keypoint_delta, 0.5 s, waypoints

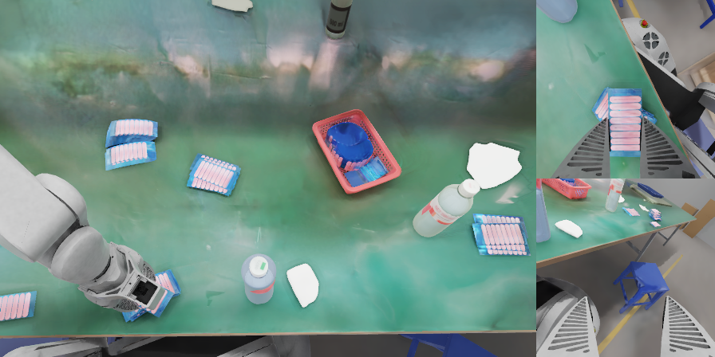R 15 737 -162, 70 63 33, 65 -37 -66, 119. L -252 769 130, 0 100 0, -44 0 -90, 51. Camera 831, 1 89 46, 100 -2 0

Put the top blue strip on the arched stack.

L500504499503499504499499496
